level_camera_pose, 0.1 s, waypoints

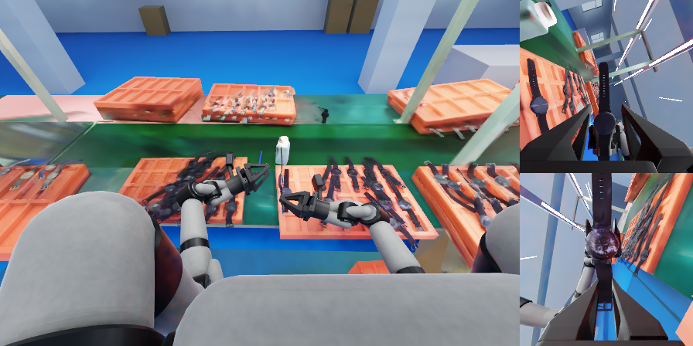R 64 519 392, -95 -9 29, 0 96 28, 19. L 13 483 482, 89 -15 44, -1 -95 -30, 48. Base. Camera 683, -1 72 70, 100 2 0
R516630348405491529500596528019 L503621370589485544499405470048 B500500500

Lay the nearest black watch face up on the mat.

R516630348405493529501596528005 L504621371589486544500405470048
